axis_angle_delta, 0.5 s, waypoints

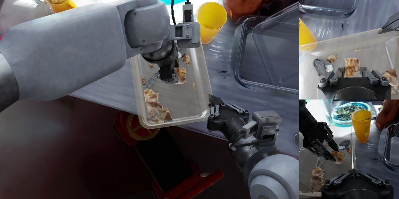R 570 -88 81, 60 40 -70, 42 -90 -16, 2. L 615 5 43, 6 -27 -96, -97 -24 0, 36. Camera 359 -2 811, 22 7 -97, 28 -96 0

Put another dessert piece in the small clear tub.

right rotation: 0.77 0.38 0.51 0.1; gripper: 0.0
left position: 1.0 8.8 7.2; rotation: 0.03 0.00 -1.00 10.3; gripper: 3.3
